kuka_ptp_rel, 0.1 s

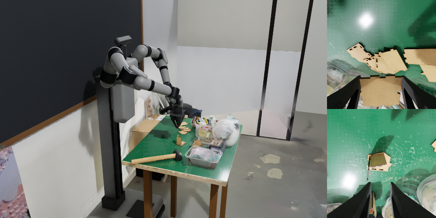R joints -69 41 -81 -96 -33 -33 -57, 392 -76 123, 0 8 -100, 10 99 8, 25. L joints -48 75 -90 -123 -76 1 -24, 325 158 63, 45 -28 -85, -12 92 -36, 51. Camera 873 -1652 832, -32 88 -34, 94 34 0

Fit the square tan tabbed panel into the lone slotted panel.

R: PTP_REL {A1 -0.18, A2 0.24, A3 0.29, A4 -0.42, A5 0.07, A6 -1.32, A7 0.74}
R: GRIP(25.9)
L: PTP_REL {A1 1.20, A2 0.18, A3 0.78, A4 -0.15, A5 -3.70, A6 -0.08, A7 1.65}
L: GRIP(43.4)
